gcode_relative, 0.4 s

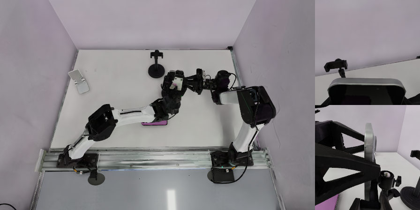R 359 -159 198, 12 99 1, 99 -12 4, 25. L 360 -109 248, 99 -13 1, -12 -98 -15, 71. Camera -150 -24 948, 45 1 -89, -1 -100 -1

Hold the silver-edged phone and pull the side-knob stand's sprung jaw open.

T1 G91 G1 X-0.2 Y-0.7 Z-0.1 A-0.3 B0.1 C0.2 S0.0
T2 G91 G1 X-0.1 Y2.1 Z-0.8 A0.5 B0.9 C-8.3 S30.0
